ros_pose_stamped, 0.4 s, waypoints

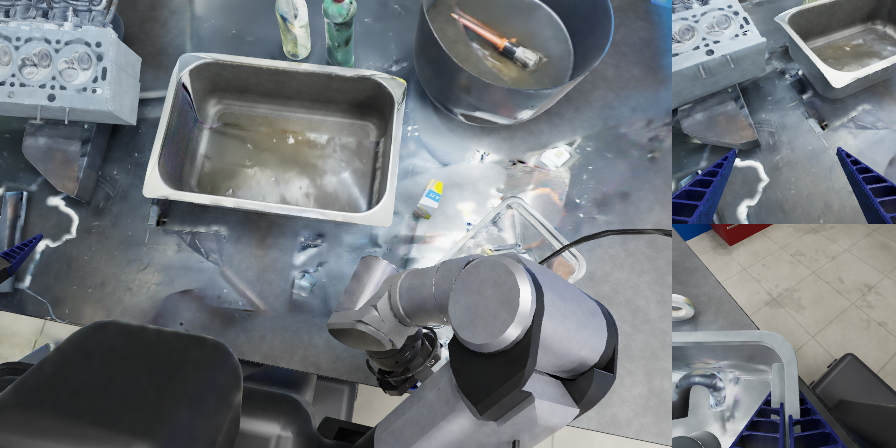R 95 -338 89, -44 -56 -70, -77 63 -1, 6. L 251 420 217, 77 -30 -57, -37 -93 -2, 103. Camera 182 -169 874, 24 6 -97, 17 -98 -2
right_pose: {position: {x: 0.0946, y: -0.3378, z: 0.0890}, orientation: {x: 0.393, y: -0.835, z: 0.171, w: 0.344}}
right_gripper: {position: 0.0059}
left_pose: {position: {x: 0.2506, y: 0.4201, z: 0.2168}, orientation: {x: 0.869, y: -0.172, z: 0.458, w: 0.081}}
left_gripper: {position: 0.1034}

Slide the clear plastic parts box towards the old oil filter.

right_pose: {position: {x: 0.0905, y: -0.3149, z: 0.0882}, orientation: {x: 0.368, y: -0.848, z: 0.158, w: 0.346}}
right_gripper: {position: 0.0000}
